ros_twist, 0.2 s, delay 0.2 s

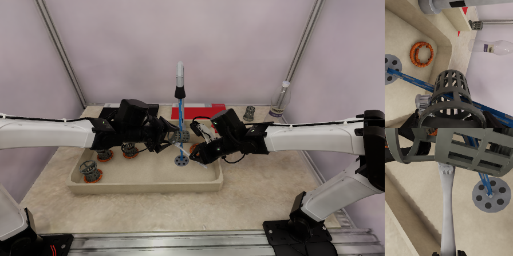R 222 -83 132, 29 69 -67, 65 -65 -39, 12. L 286 -9 175, 44 -74 -51, 26 -44 86, 58. Camera -199 -35 638, 75 -7 -66, -7 -100 2

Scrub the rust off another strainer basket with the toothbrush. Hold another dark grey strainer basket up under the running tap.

right_twist: {linear: {x: 0.003, y: -0.003, z: -0.001}, angular: {x: 0.25, y: 0.62, z: -0.58}}
right_gripper: {position: 0.000}
left_twist: {linear: {x: 0.000, y: 0.000, z: 0.000}, angular: {x: 0.00, y: 0.00, z: 0.00}}
left_gripper: {position: 0.018}
